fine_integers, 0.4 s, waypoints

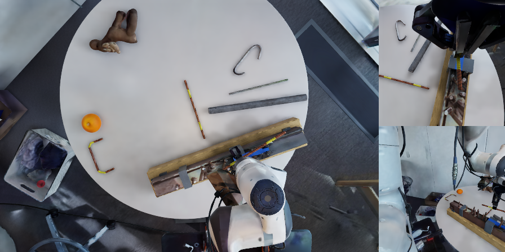R 532 75 226, -4 -1 -100, -84 -54 4, 8. Camera 757 231 1100, -13 1 -99, 1 -100 -1
53197,7490,22611,27340,-14862,-388,801

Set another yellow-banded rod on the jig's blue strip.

52624,5136,21539,25940,-17785,-56,24
